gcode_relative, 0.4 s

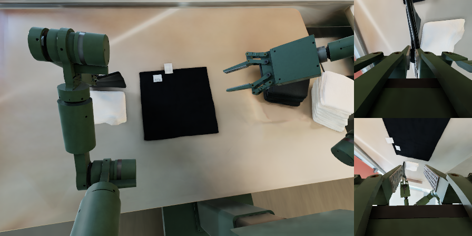R 468 56 282, 13 70 -70, -97 -4 -22, 49. L 582 477 150, 36 0 -93, -93 0 -36, 9. Camera 214 308 774, 29 -15 -95, -13 -99 12

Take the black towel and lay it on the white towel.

T1 G91 G1 X0.0 Y0.0 Z0.0 A0.0 B0.0 C0.0 S50.2
T2 G91 G1 X-19.7 Y0.1 Z-8.1 A0.0 B-4.2 C0.0 S0.0
